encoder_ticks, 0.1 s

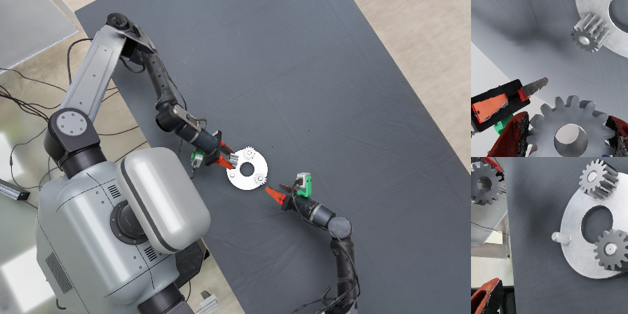R joints 18 137 -85 46 -56 -26, 365 -109 121, -36 80 -48, 59 -20 -78, 70. L joints -6 133 -32 74 53 89, 296 34 146, 37 -74 -56, 45 67 -59, 42. Camera 246 -61 1231, 6 9 -99, 86 -52 0
2253,3604,1083,2568,1416,1758,70,1978,3562,1686,2887,2648,3056,42

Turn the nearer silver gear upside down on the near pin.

2236,3634,1078,2612,1430,1897,70,1978,3562,1686,2887,2648,3056,0
